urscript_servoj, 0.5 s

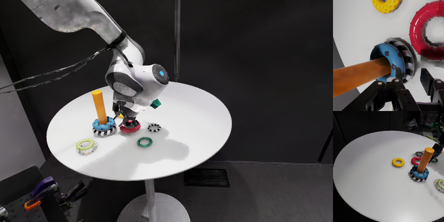R joints 15 23 -14 -124 59 120 128, 509 154 73, -11 67 -73, 15 -72 -68, 34. Camera 170 -488 518, 60 62 -50, 71 -70 -1
servoj([0.2648, 0.3965, -0.2491, -2.1640, 1.0306, 2.0947, 2.2351])
rq_move(158)

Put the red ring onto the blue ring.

servoj([0.1925, 0.5221, -0.2692, -1.9718, 0.9733, 1.9832, 2.2665])
